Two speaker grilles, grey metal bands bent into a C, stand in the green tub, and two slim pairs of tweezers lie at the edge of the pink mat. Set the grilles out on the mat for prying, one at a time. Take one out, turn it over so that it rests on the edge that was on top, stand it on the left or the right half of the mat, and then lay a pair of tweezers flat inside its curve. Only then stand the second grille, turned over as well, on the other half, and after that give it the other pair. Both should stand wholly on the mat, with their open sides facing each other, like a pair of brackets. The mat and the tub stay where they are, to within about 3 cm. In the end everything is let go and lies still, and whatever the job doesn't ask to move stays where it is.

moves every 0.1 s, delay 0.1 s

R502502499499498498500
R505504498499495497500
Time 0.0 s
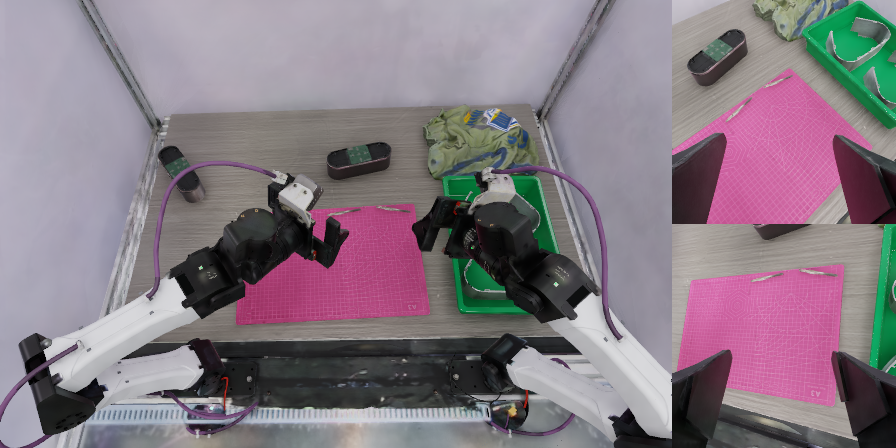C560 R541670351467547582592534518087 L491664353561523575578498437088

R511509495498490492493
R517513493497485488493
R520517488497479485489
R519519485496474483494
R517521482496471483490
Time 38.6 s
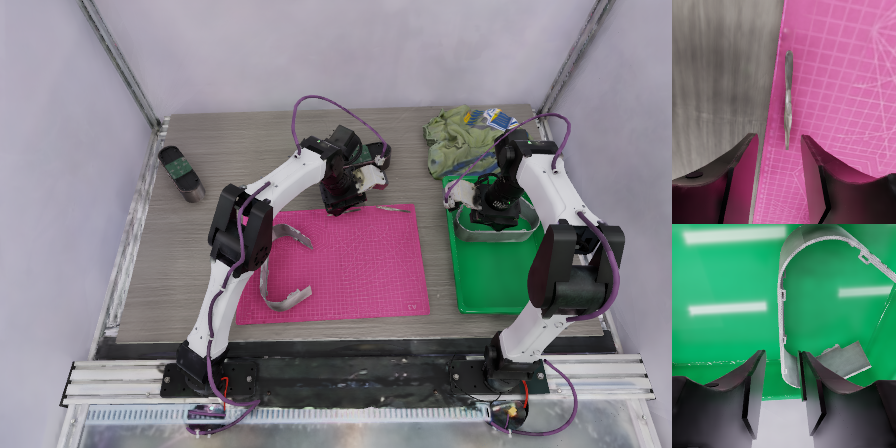C560 R581712371489599503499497600030 L496732398532594515518509402035

L507505494497502498500
L506505494497502498500
L504504496498502499500
L502502497
hold
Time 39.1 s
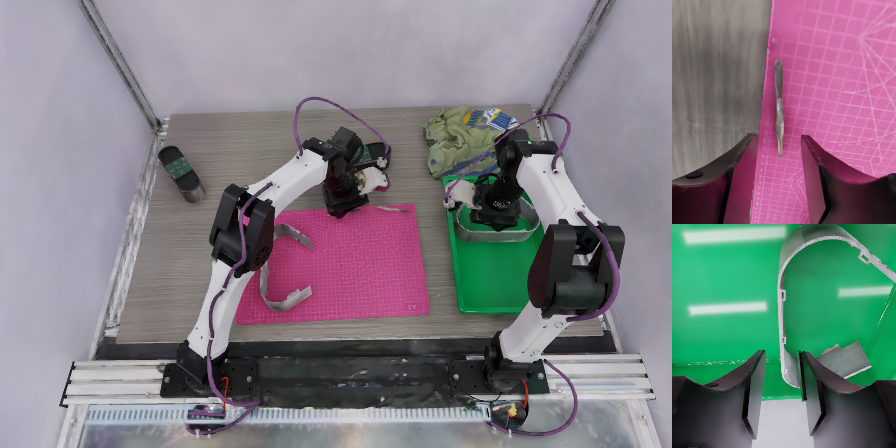C560 R581712371489599503499497600030 L498733396534593512517507402035

hold
hold
L499502501500499500490
L500505503499499500490
L500508504499498500492
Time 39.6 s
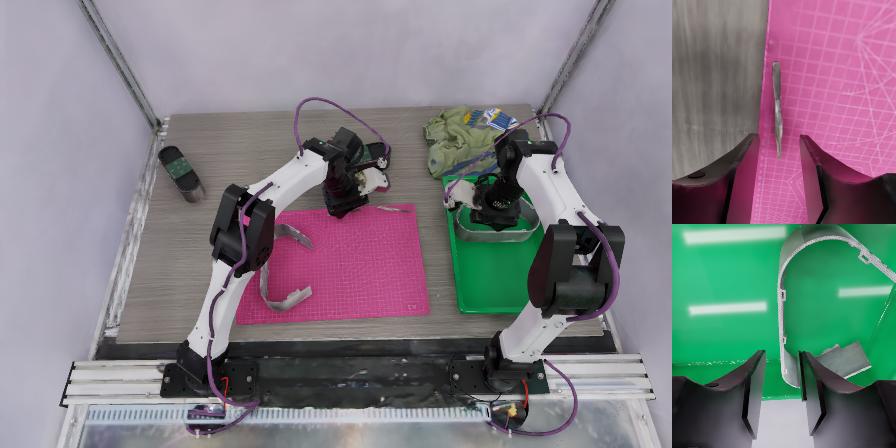C560 R581712371489599503499497600030 L498734396534593512516507402030

L500510505
L501505506
L501501507
L500500500500500500500
hold
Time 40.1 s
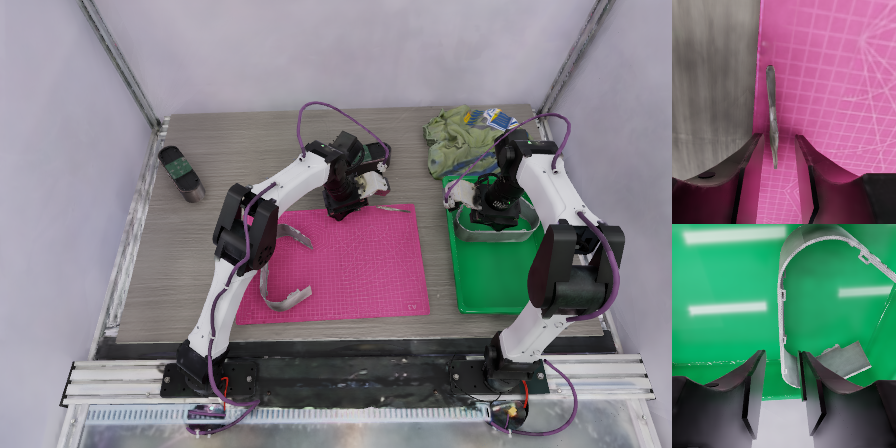C560 R581712371489599503499497600030 L497737396533594509516504401026

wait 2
L500500500500500500475
L500500500500500500475
L500500501501500500485
L500500501501500500495
L500500501500500500495
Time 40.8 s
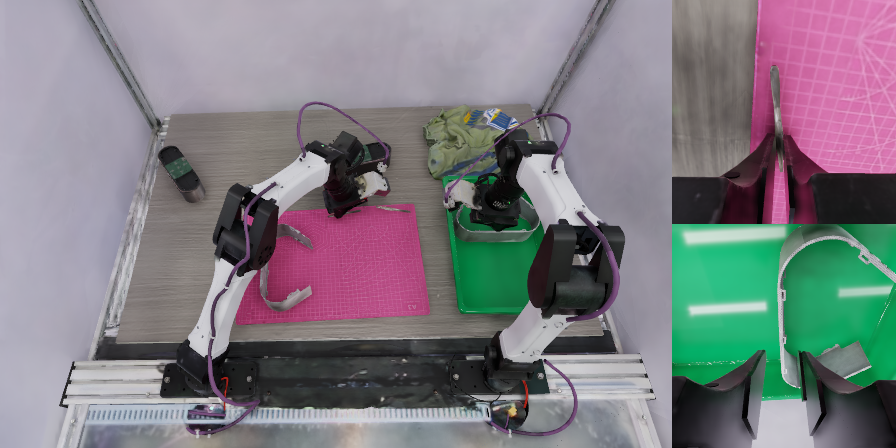C560 R581712371489599503499497600030 L498737395533594509516504401006

L499500501500500500495
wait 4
L499494500500499500495
L498487499500498500495
L493476494500492500495
L489464489500487500495
L482454481500479500495
L477446477501473500495
L475442477503469499495
L475444478504468499495
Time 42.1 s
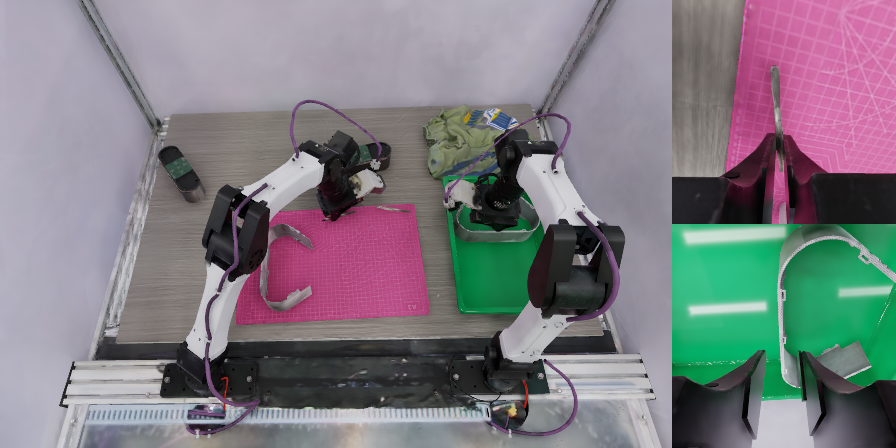C560 R581712371489599503499497600030 L493730390531595511529502404006

L473456476503467499495
L472466474502466500495
L469477472502466500495
L469482473504465499495
L468485473505465499495
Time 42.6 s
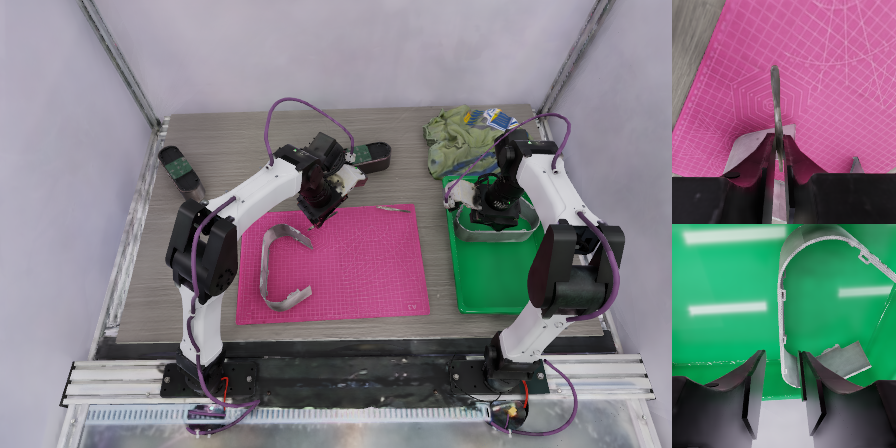C560 R581712371489599503499497600030 L482720377523595520562501421006

L469484475506465499495
L470484477507465498495
L470486477507465498495
L468488475506465499495
L468489475506465499495
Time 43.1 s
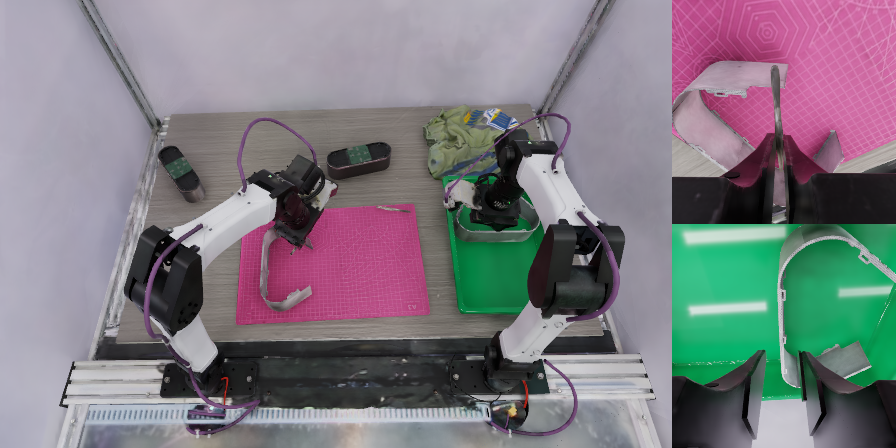C560 R581712371489599503499497600030 L471718364515595526583502444006

L471495479506465499495
L473502482505465499495
L481515491505465500495
L487526498505465500495
L492520505505473500495
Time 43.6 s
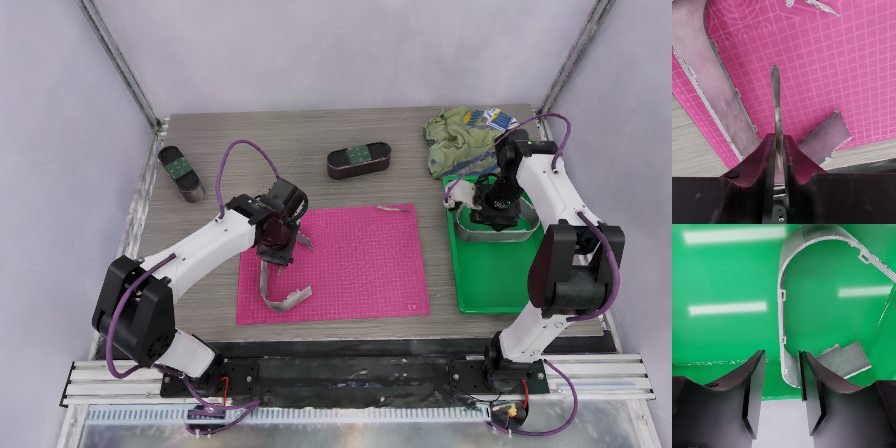C560 R581712371489599503499497600030 L462721354505595530597503475006

L495520509506478500495
L498518512507482500495
L497521510506485501495
L496518508505487501495
L497514509505490501495
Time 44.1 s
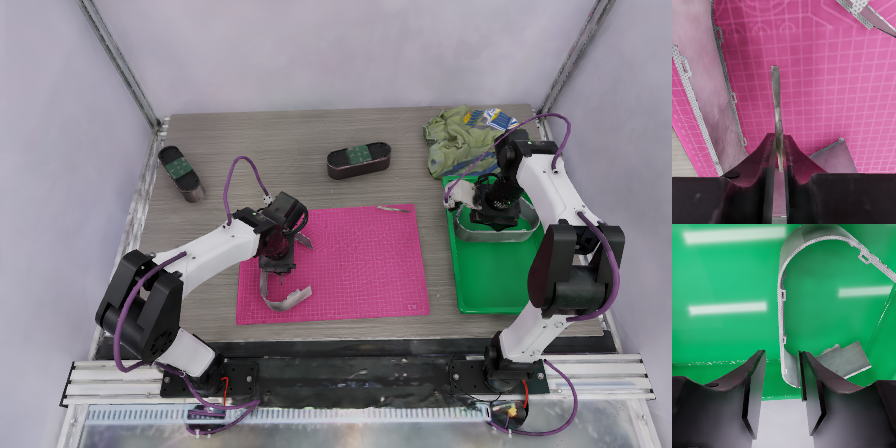C560 R581712371489599503499497600030 L460731353499595531600503495006

L498511509505492501495
L497510509505494501495
L496510507504494502495
L496509506504495502495
L496507507504495502495
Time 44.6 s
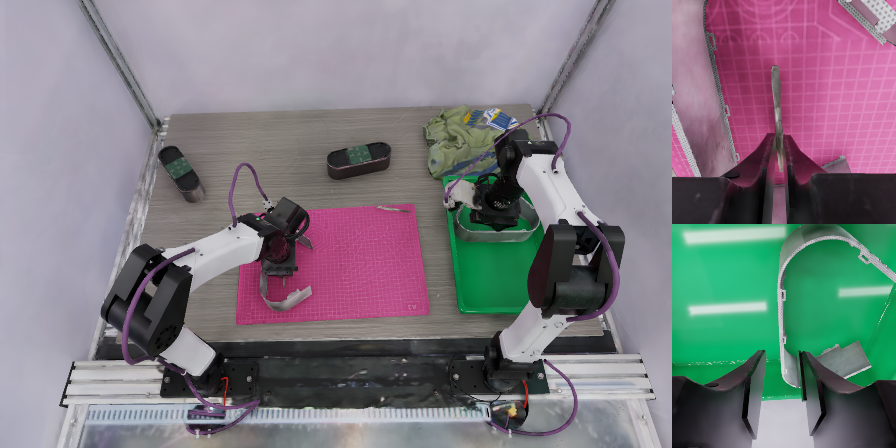C560 R581712371489599503499497600030 L460734354499595532600502498006

L495507506504495502495
L495507506504495502495
L495505505504495502495
L495502505504495503495
L495500506504495503495
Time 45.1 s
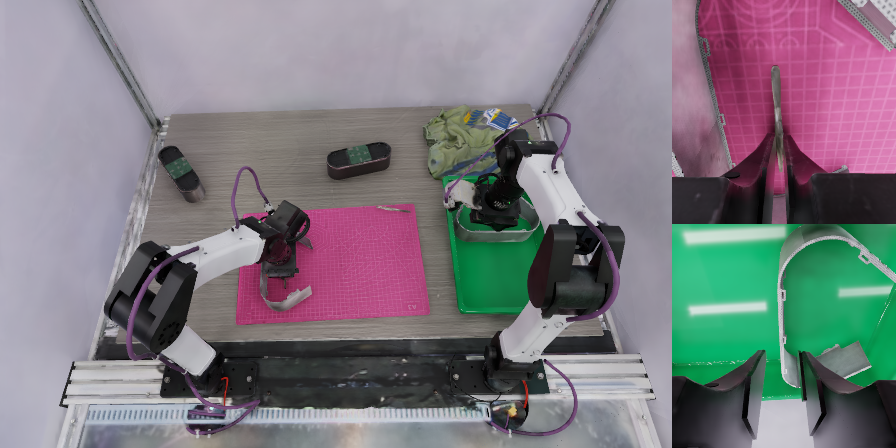C560 R581712371489599503499497600030 L461737354499595532600501498006

L495499506504495503495
L495500505503496502495
L495500505503496502495
L496500504503496502495
L496500502502497502495
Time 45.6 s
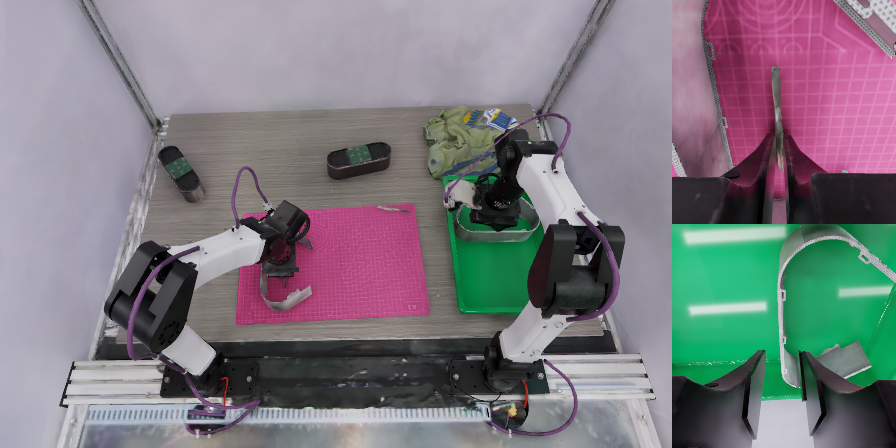C560 R581712371489599503499497600030 L460737355497594534600502501006

L497500501
hold
hold
hold
hold
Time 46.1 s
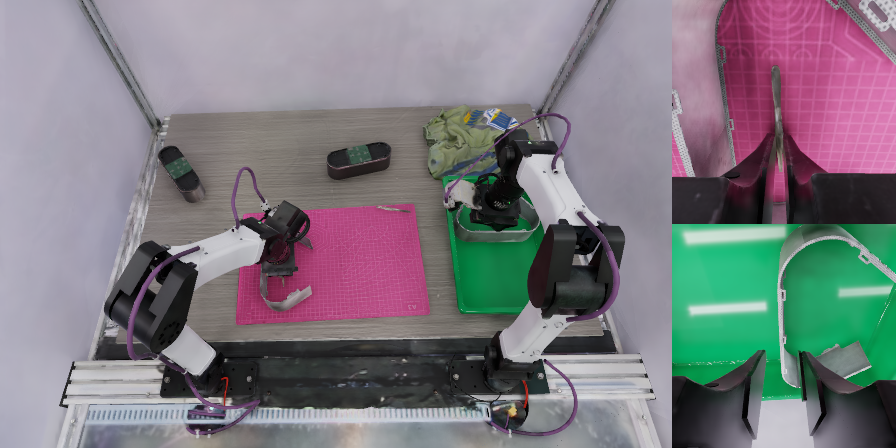C560 R581712371489599503499497600030 L459737356495593535600504503006

L500500499500501500518
L500500499500501500518
L500500499500501500516
hold
hold
hold
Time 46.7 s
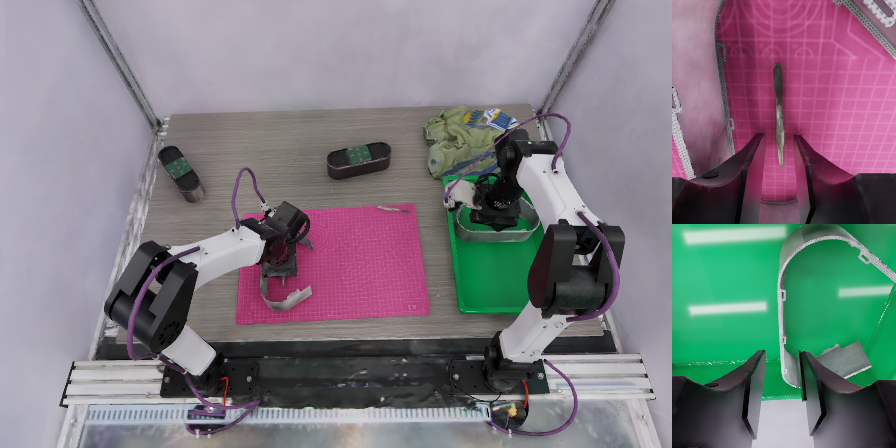C560 R581712371489599503499497600030 L459737355495594535600504503023

hold
R501505500499500498500 L501492500
R501510500499500495500 L501485500
R502519500499500492500 L501470500
R503527500499500489500 L501456502
R502527502499500489500 L502453504
R501524505500499491500 L501455502
R502522506500500493500 L498464497
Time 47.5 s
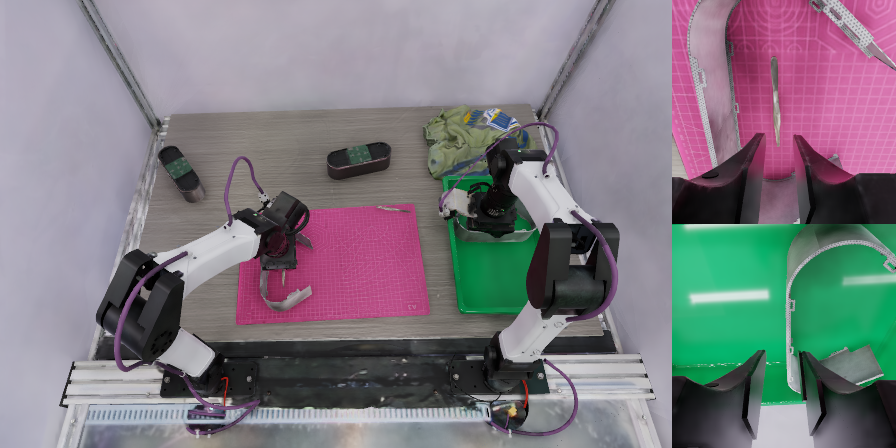C560 R582718370496600502499498600030 L460727357497593537600503503023

R502523505499500494500 L496469495497500501500
R501522503499500495500 L497472496
R500520503499499496500 L498474496
R500516502499499497500 L498479497
R500515502498499498500 L499481498
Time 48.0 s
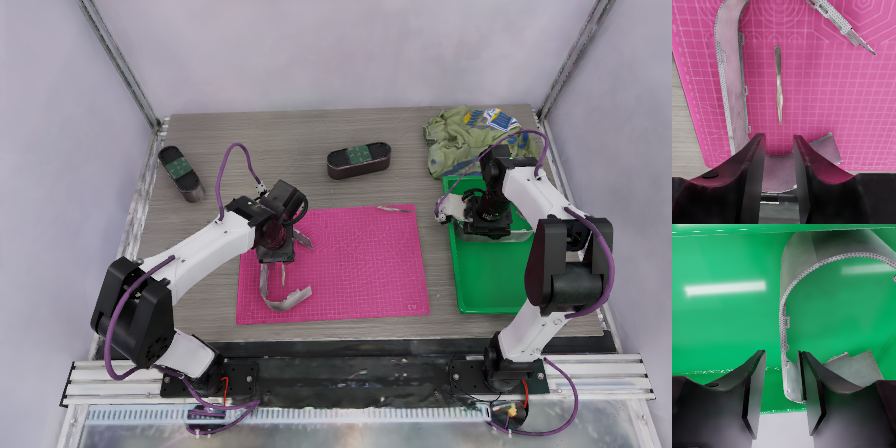C560 R583723371501600504500496600030 L459719356495593536600504503023

R499516501498499498500 L500482499
R499518500497499498500 L501481500
R499519499497499498500 L501480501
R499517500497499498500 L501482501
R499515500498499498500 L501485500
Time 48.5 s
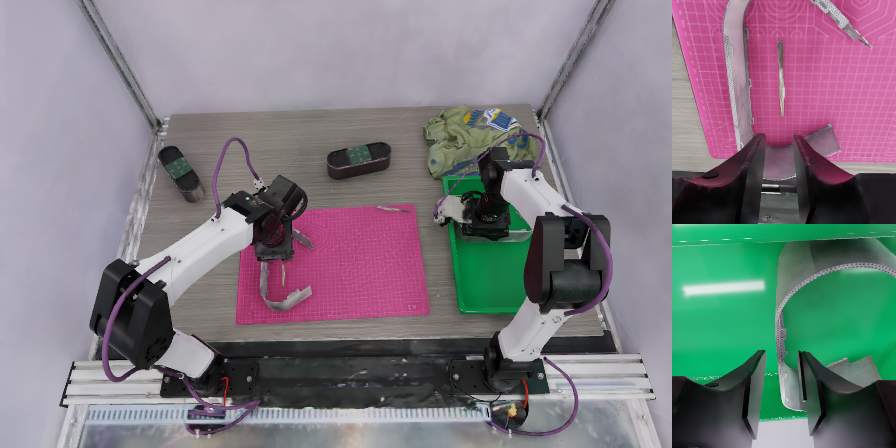C560 R583726372501600504500496600030 L459715356495594535600505503023

R499513499498499498500 L501487500
R498512499498499498500 L501489500
R498511499497499498500 L501489501
R498510499497499498500 L502489502
R498510498497499498500 L502489502
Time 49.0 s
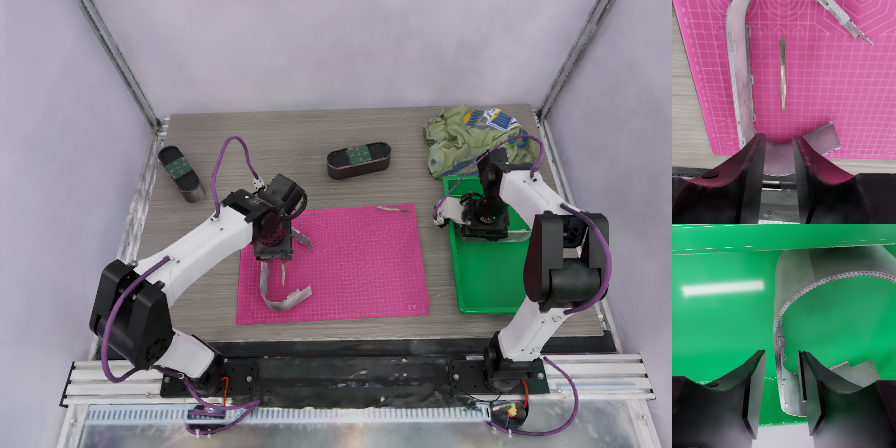C560 R583727372501600505500495600030 L459715355494594534600505502023

R499509498497499498500 L502490502
R499508498497499499500 L501494501
R499508498498499499470
R499505499498499499470
R500502499499500499480
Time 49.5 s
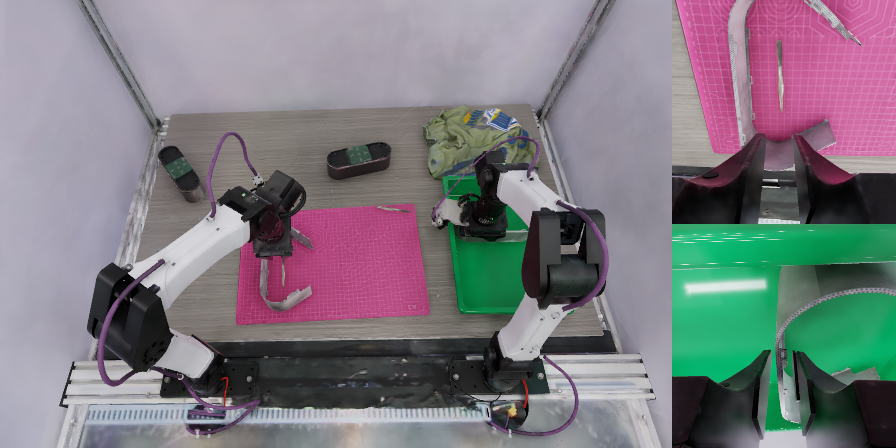C560 R583729372502600503499497600012 L459712356496593536600504503023

hold
hold
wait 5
R500487501
R500474501
R500451501
